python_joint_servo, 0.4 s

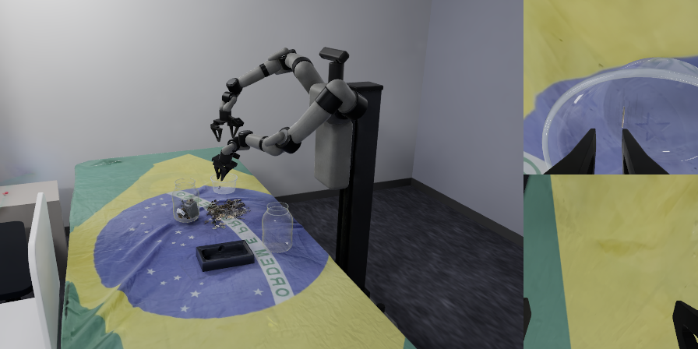R joints -54 97 -63 -96 -15 -34 -57, 306 -475 190, 0 -1 -100, 91 42 -1, 89. L joints -30 -24 -75 -62 -55 31 -66, 387 -298 56, 20 -22 -95, -67 68 -30, 16. Camera 918 1697 822, -32 -88 -34, -94 34 0
right.servo_j([-0.934, 1.685, -1.097, -1.667, -0.258, -0.585, -0.998])
right.gripper.move(0.089)
left.servo_j([-0.530, -0.419, -1.311, -1.086, -0.960, 0.539, -1.156])
left.gripper.move(0.016)

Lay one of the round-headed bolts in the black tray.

left.servo_j([-0.654, -0.256, -1.310, -1.381, -0.904, 0.664, -1.298])
left.gripper.move(0.017)
